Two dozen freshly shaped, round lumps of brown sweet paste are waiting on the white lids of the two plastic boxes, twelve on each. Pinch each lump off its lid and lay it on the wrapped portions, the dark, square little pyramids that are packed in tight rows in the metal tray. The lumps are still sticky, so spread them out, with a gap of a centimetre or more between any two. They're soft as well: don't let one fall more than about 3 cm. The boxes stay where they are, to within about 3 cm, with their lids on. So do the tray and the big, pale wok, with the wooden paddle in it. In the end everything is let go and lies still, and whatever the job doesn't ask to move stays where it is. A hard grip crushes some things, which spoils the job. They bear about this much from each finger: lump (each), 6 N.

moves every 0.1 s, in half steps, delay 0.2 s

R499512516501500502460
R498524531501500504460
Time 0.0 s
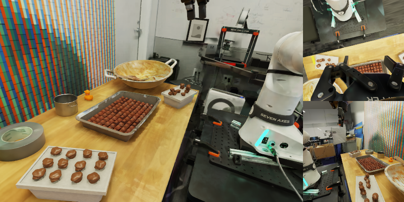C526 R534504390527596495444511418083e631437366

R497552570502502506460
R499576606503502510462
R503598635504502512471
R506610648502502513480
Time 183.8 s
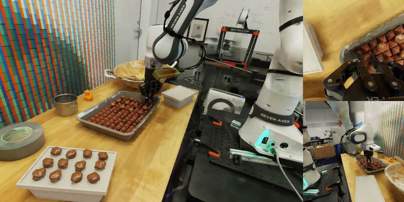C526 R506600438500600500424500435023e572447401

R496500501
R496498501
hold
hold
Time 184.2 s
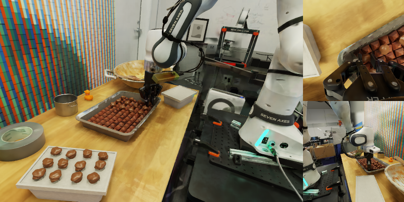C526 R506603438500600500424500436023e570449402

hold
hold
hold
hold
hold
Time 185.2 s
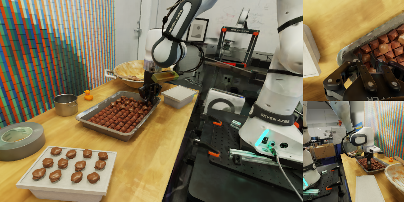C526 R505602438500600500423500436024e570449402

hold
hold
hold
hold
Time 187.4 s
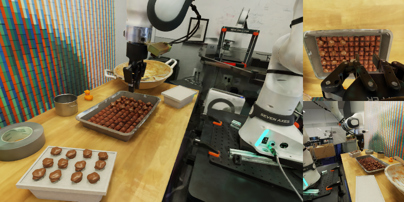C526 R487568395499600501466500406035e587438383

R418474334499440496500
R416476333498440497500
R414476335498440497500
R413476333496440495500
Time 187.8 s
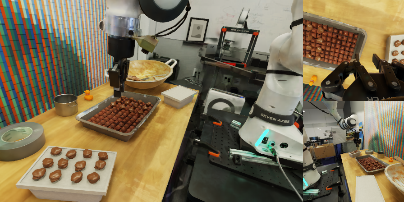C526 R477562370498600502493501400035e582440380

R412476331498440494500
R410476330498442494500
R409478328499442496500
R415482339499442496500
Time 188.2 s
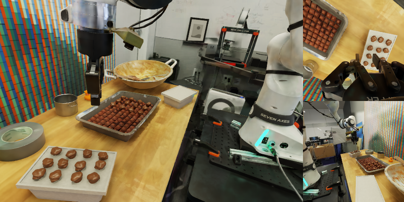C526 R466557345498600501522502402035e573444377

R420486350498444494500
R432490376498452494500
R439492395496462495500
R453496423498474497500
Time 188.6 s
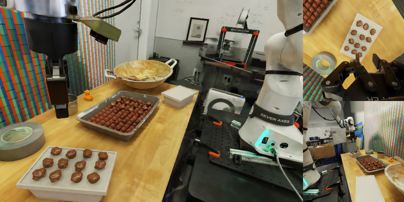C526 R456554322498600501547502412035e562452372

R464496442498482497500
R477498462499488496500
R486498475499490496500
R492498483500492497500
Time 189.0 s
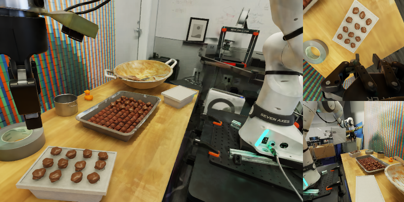C526 R450553312499600500555501417035e555459368

R496500485500492497500
R499500486500492497500
R501500484500492497500
R501500484499494498500
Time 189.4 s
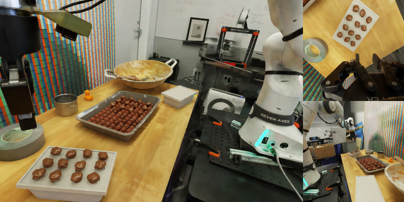C526 R449553312499600501556501417035e553461367

R500500490
R499500496
hold
hold
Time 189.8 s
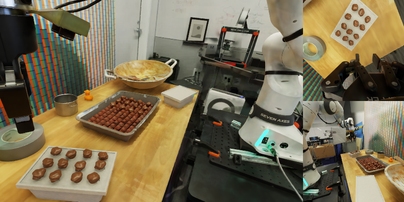C526 R449553309500600500559500419035e552462366

hold
hold
hold
R503500498
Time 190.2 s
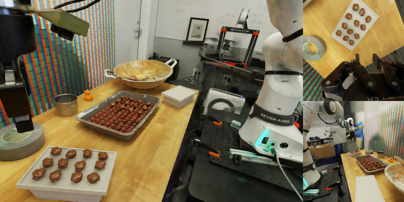C526 R449553310500600501559501419035e552462366

hold
hold
hold
hold
R502512509500498500509
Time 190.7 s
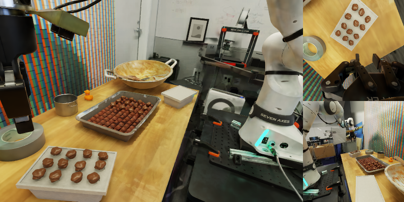C526 R449553309500600500559500419035e552462366

R503524518500498500509
R518554544500494500507
R533582565500492500500
R547608587498490501494
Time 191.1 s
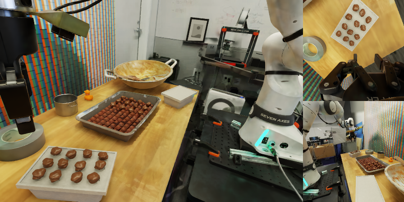C526 R449554311501600501559500419044e552462367

R561616605500490503494
R565606604498490504500
R567590597501488504500
R562566576501490504500
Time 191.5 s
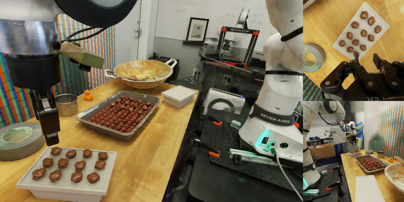C526 R453570322502600500562498422037e552461371

R554550559502490506500
R547528543502492506500
R541516532503494508500
R531502522503496508500
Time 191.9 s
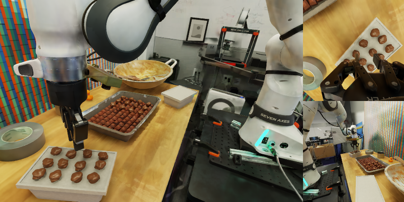C526 R459583333503600499565497424038e553460376

R521496514503496508500
R516492511503496508500
R512492509502496506500
R509494508502496506500
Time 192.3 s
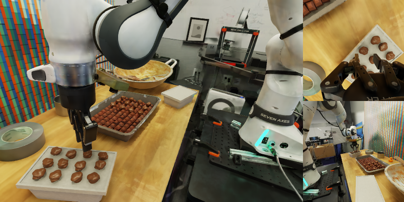C526 R463585335503600499566497425038e554458377

R509494508502496506500
R509494506502498506500
R510496503
R506496498
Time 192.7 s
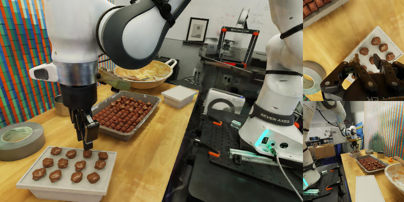C526 R463585336501600500566499425038e555457377

R503498498
hold
R496502498
R496502498
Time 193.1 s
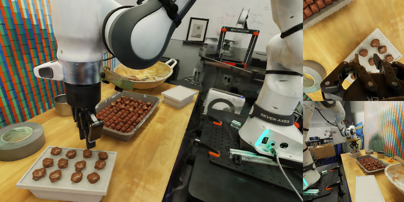C526 R464584337500600501567500426038e557456377

R496502498
R496502498
R496502498
R496502498
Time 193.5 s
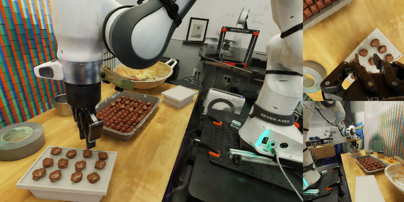C526 R464584337500600501567501425038e557456377

R496502498
R496502498
R496502498
R496502498
R496502498
R496502498
R496502498
R496502498
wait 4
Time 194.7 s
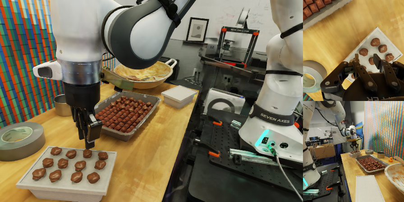C526 R464584336500600500566500425038e556456377

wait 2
R496510498
R490522497
R490536497
R492548496
R492548496
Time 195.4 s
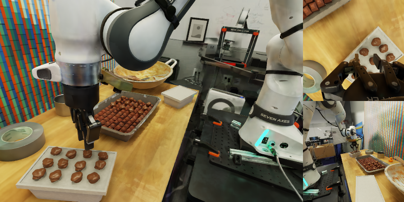C526 R463585336500600500567500426038e555457377

R492544496
R492532499
R492520499
R497510502
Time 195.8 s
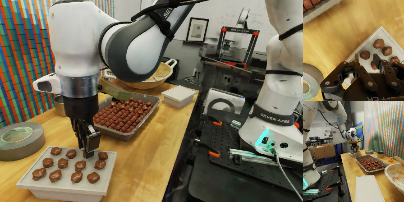C526 R463592336501600500567499426038e552460378

R502504503
R504502505502500503486
R504500505501500502486
R504500505501500502488
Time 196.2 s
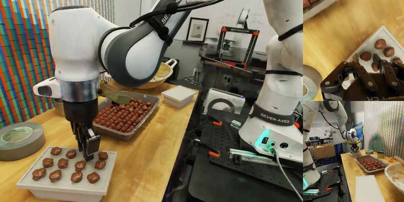C526 R463593336501600500567499426037e551462378

R504500505
R504500505
R504500505
R504500505
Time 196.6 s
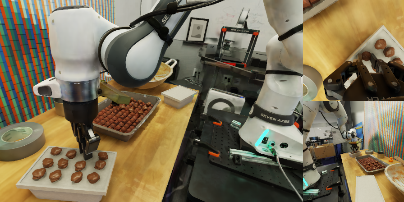C526 R463594336501600500567499426023e551462378

R504500505
R505500504
R505498504
R505498504
R511490504
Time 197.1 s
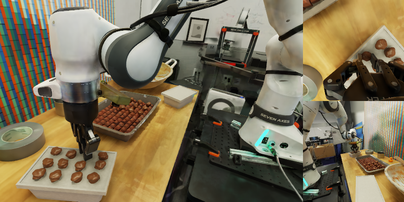C526 R463594336501600500567500426024e551462377

R515482506
R514472505
R513462500
R505462496
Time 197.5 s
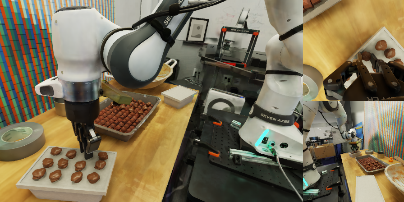C526 R463593337500600501567501426024e552461377

R501466494
R502476493
R505484494
R508490494
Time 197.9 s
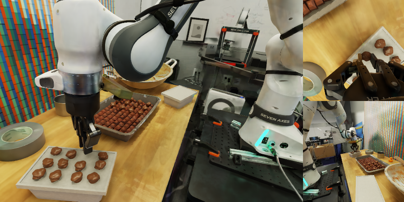C526 R463589337498600501567502425024e554459377

R510492493
R510492493
R510492493
R505492494
R501492494
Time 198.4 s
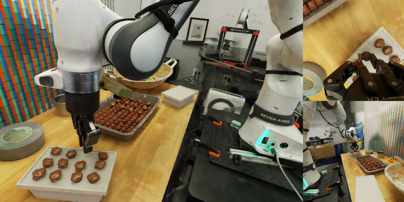C526 R463589337499600501566502425024e554458377

R496494498
R496498501
hold
hold
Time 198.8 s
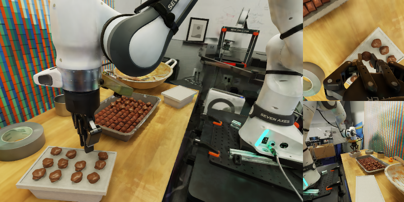C526 R464587336501600500567500426024e555458377

R499504498
R499504498
R499504498
R499504498
R499504498
R499504498
R499504498
R499504498
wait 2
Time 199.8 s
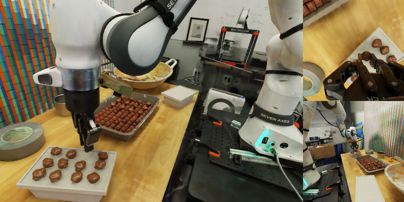C526 R464587336501600500567500426024e555458377

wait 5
R501490514
R500480530
R496480578
R492480623
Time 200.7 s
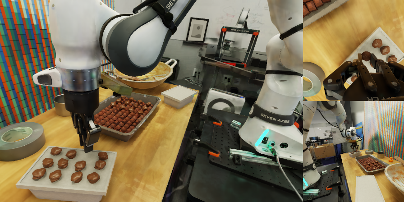C526 R463588337501600500567500426024e554458378

R493482665
R498486688
R506488698
R509490696
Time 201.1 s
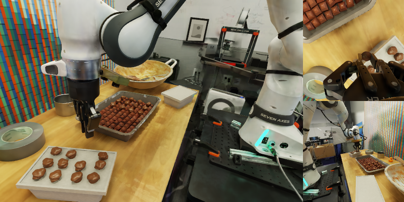C526 R459586353500600499567499426024e555458383

R510488690
R509488683
R504494679
R500502677
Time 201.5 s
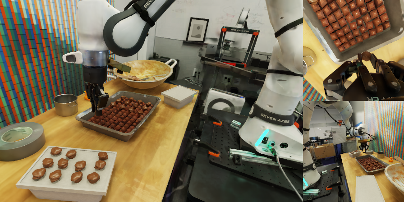C526 R458587383501600499567499425024e557457394

R492532650
R485566624
R483586575
R483596540
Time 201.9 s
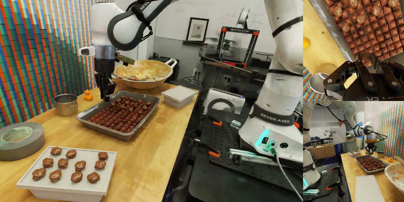C526 R458588410500600501566500425024e558459402

R488578514
R494556505
R495528506505498504500
R494510509506498505500
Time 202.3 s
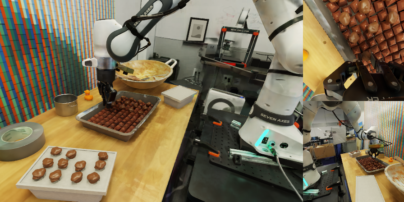C526 R458600416502600498566497425024e553466406

R494500512506498505500
R494500512506498505500
R496500511506498505500
R497500512507498502500
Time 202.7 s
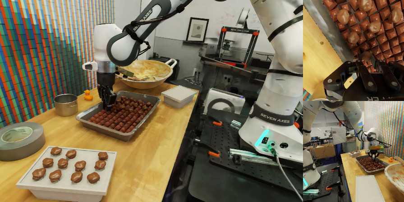C526 R458603415502600497566497425024e552468407

R502502509507498502500
R504502505
R503500500
R506500498
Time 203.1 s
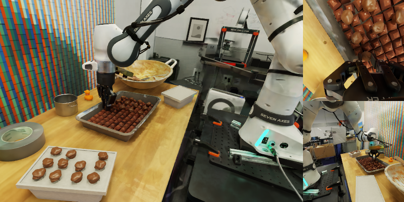C526 R457603417500600500567500426024e552468407

R504498499
R504498499
R503496500
R503496500
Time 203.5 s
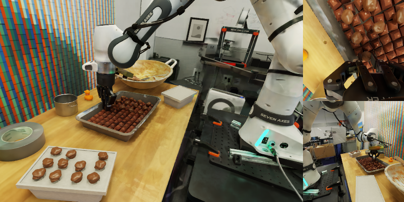C526 R457603417500600500567500426024e552468406

R503496500
R503496500
R503496500
R503496500
R503496500
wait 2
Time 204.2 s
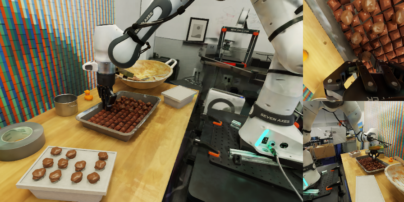C526 R457603417500600501567500426024e552468406

hold
hold
hold
R500502500497500500511
R500500500497500500511
